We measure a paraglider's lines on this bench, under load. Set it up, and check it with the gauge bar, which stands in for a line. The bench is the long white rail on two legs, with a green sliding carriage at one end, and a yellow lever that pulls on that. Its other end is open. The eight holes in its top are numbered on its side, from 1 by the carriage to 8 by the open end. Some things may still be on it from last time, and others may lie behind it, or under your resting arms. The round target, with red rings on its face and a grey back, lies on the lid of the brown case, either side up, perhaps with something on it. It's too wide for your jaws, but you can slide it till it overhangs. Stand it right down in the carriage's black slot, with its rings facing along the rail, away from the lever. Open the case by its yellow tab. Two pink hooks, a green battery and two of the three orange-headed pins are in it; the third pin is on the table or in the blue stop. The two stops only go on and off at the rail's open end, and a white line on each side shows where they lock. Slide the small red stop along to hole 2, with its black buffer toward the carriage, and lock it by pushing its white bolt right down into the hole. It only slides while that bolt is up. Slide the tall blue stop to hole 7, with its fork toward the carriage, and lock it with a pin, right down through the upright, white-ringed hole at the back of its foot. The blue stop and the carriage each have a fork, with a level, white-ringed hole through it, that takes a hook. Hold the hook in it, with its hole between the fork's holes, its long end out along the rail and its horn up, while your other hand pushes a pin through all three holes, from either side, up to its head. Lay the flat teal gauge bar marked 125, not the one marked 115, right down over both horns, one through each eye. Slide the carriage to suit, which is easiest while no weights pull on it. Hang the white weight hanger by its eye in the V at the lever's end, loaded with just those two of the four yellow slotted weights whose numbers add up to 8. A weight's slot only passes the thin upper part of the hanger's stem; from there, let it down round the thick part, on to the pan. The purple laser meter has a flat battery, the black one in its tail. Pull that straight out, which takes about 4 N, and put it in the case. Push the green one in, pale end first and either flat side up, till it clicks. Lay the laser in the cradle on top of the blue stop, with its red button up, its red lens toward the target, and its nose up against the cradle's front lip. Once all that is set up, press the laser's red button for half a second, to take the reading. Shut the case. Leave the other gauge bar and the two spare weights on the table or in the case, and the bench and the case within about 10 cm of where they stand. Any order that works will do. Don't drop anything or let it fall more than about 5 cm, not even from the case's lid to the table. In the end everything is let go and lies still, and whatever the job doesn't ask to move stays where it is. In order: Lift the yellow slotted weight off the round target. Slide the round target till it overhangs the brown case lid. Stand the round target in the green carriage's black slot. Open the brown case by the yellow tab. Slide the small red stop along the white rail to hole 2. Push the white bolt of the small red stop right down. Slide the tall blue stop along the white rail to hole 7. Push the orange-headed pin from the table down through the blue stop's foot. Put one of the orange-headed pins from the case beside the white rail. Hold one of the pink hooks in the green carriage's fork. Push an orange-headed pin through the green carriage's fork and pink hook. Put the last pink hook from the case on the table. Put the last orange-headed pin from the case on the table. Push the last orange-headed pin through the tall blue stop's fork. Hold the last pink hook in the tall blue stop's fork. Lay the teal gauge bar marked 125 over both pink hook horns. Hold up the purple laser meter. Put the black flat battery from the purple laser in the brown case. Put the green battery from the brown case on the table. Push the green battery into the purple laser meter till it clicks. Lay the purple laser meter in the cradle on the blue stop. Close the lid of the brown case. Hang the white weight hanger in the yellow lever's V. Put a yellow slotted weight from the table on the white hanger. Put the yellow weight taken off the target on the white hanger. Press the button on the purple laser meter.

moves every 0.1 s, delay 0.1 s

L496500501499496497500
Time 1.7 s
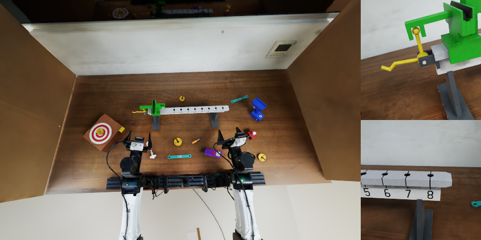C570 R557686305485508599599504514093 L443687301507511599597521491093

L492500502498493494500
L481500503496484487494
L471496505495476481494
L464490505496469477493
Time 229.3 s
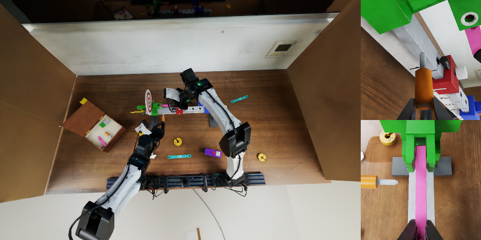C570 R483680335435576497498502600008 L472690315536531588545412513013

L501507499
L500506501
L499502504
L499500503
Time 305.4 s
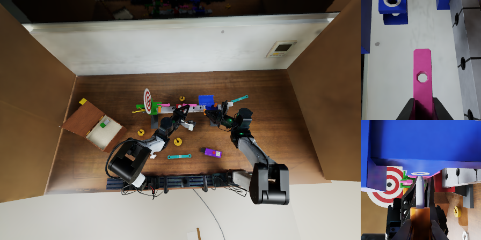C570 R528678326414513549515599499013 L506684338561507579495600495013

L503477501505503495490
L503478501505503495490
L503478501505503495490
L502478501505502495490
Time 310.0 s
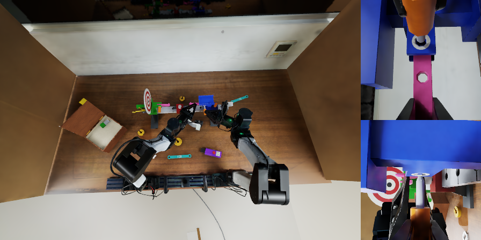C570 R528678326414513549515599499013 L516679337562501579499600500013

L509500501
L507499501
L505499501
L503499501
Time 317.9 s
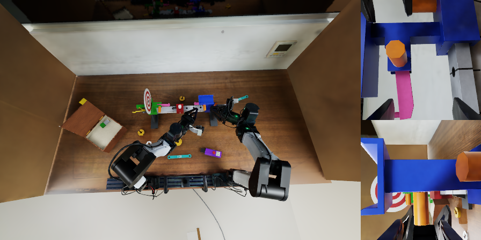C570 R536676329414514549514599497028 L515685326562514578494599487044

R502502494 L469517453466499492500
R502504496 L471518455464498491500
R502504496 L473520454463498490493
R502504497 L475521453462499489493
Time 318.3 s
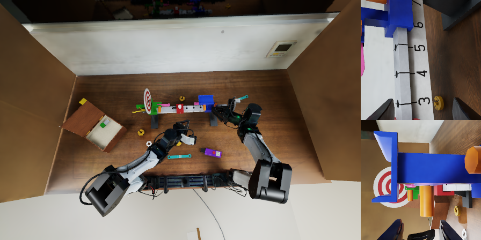C570 R536675328413513547514599499028 L504693311559544568494586449041

R502505497 L476523452461499489494
R501505497 L476526452460499489500
R501503498 L477527451460500489500
L478528449459500490500
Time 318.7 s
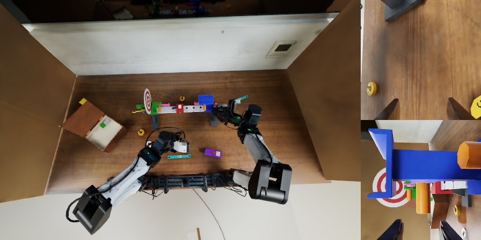C570 R537676327413513548514599498028 L493702297558567547500557418036

L479528447459501490500
L481527446459501490500
L491529452465502490500
L501530459471502490500
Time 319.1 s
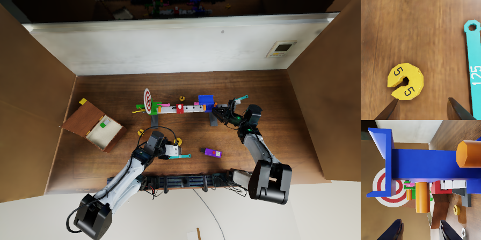C570 R537676327413513548514599498028 L485712283559579518504519402036

L508527470479502492500
L511519480487501493500
L509509487493501495500
L505506487493501496500
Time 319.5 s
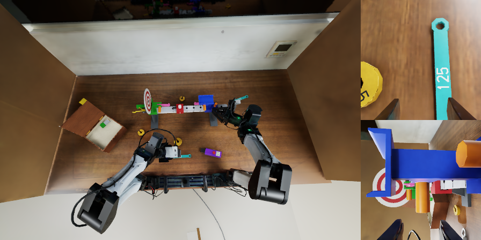C570 R537676327413513548514599498028 L487719278563578507504505400036

L502504488494501497500
L501503489495501497500
L501503489496501497500
L501503489496501498500
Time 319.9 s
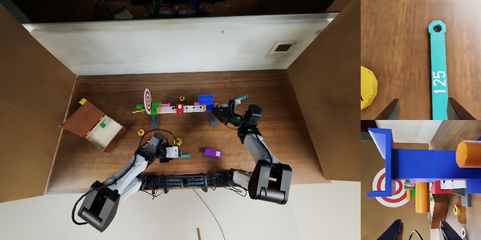C570 R537676327413513548514599498028 L487719277563577506504504400036

L501501492497501498500
L501499496
L500499497
hold
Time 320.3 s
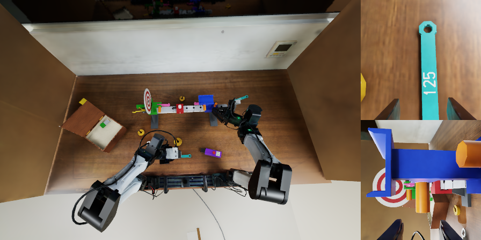C570 R537676327413513548514599498028 L488720275565576502503500400036

hold
hold
hold
hold
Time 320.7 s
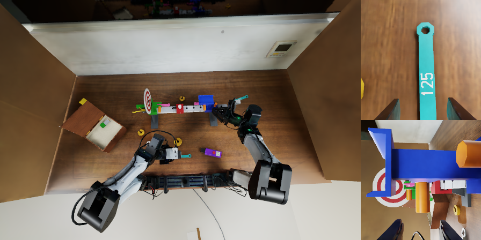C570 R537676327413513548514599498028 L488720275565576502503500400036

L506507499
L511513498
L511517497
L507519497497497503500
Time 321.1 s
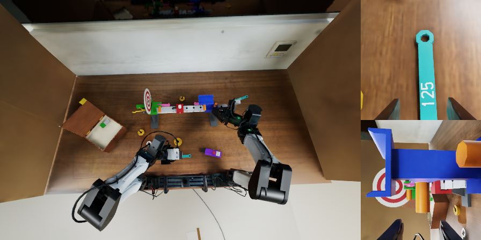C570 R537676327413513548514599498028 L491722274567574502501502400036

L506517500498497503500
L505514501498497503500
L502511501499497503500
L501510502499497503500
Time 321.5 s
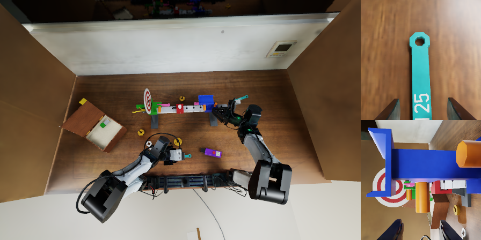C570 R537676327413513548514599498028 L493725274566575502502500400036

L502510502500498503500
L503511502500498503500
L504512502500498502500
L502511502500498502500
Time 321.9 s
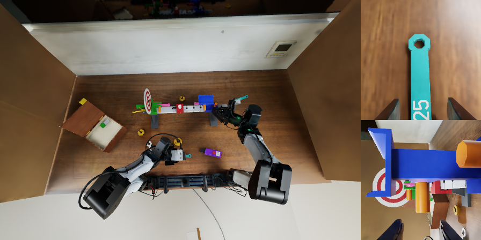C570 R537676327413513548514599498028 L495727274567574502502501400036

L499509502499498503500
L498506502500498503500
L499505502
L499504502
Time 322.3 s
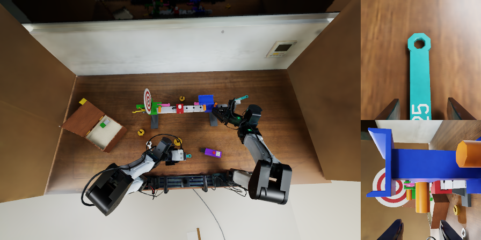C570 R537676327413513548514599498028 L495728274566575502503500400036

L499504502
L499503503
L500502502
hold
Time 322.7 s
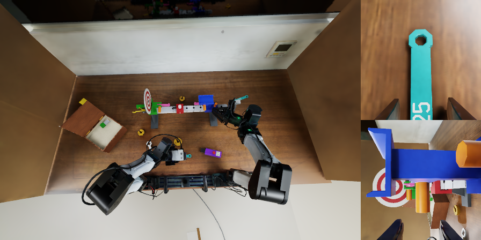C570 R537676327413513548514599498028 L495729274565576503504500400036

hold
hold
hold
L500502501
L500504501
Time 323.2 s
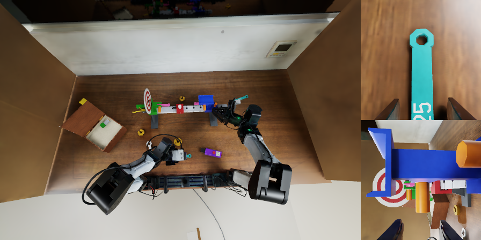C570 R537676327413513548514599498028 L495729274565576503504501400036

L500500500
L500500500500500500500
hold
hold
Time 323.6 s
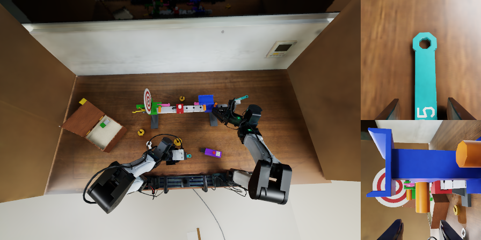C570 R537676327413513548514599498028 L496729275566575504504501400035

L499501500500500500487
L499502500500500500487
L499502500500500500493
L499502499
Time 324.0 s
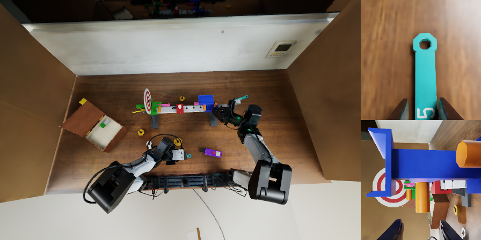C570 R537676327413513548514599498028 L496729275566575504504502400023

L499502499
L498502499
L498502499
L498502499
L498502499
L498502498
L499502498
L499502498499500501485
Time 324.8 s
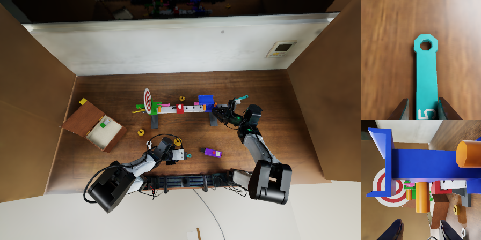C570 R537676327413513548514599498028 L496729275566575504504502400022

L498502498499500501485
L498502500500500501492
L498502500500500501493
L498502499500500501493
L499502499
L499502499
L498502500
L498502500
L498501500
L499502499
L499502499
L498502499
L498495500
L498489500
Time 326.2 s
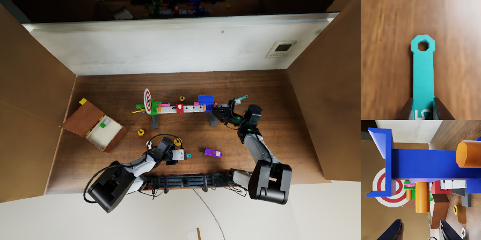C570 R537676327413513548514599498028 L496729275566575504504501400015

L499469506
L502450515
L507430531506500495490
L514414547511500490490
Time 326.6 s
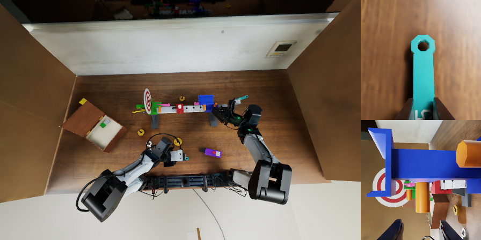C570 R537676327413513548514599498028 L492724271559580497505492400015

L516411555511501488490
L514414555510503487490
L513419556508504487490
L512423555507505488490
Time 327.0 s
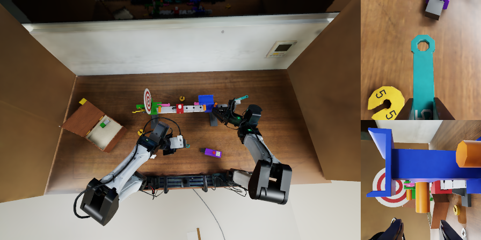C570 R537676327413513548514599498028 L493700289562578502508496400015

L512425556507505488490
L512425557508505488490
L511427557508505488490
L510429556508505488490
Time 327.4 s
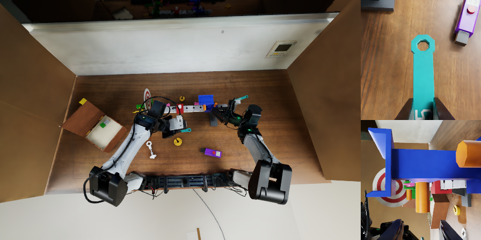C570 R537676327413513548514599498028 L495682307566575501507495400015

L509433553508504488490
L508437551507504488490
L507445549507504488490
L507451549507504489490
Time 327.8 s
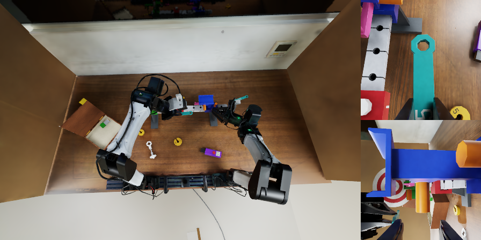C570 R537676327413513548514599498028 L496667325569572501506496400015

L506476543507503490490
L506497538507503490490
L505505522505503491490
L504502512504502492490
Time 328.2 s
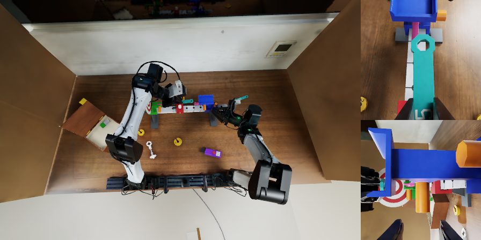C570 R537676327413513548514599498028 L497668336572570502505498400015

L504493503504502493490
L503488499503502494490
L503484499504502494490
L503483499504502494490
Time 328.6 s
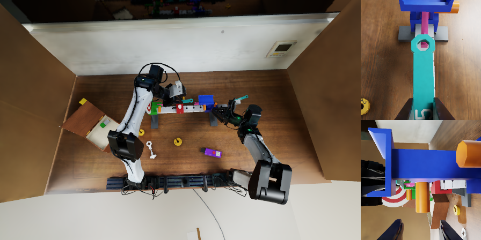C570 R537676327413513548514599498028 L497672339573569502505498400015

L503483499503502494490
L503482499503502494490
L502483500503501495490
L501485500504501496490
L501487501504500497490
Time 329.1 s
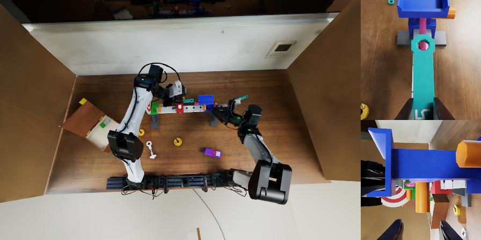C570 R537676327413513548514599498028 L498671338575566501503498400015

L500488501504500498490
L500490499
L499492499
L499494500
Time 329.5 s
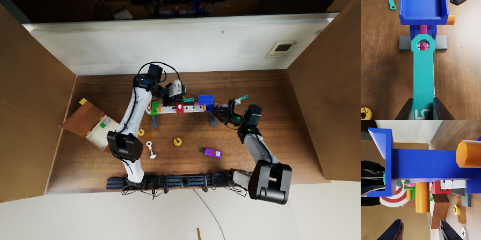C570 R537676327413513548514599498028 L498668338576564502503500400015

L500498501
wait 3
L502503500499500501490
L504505499498500502490
L504505499
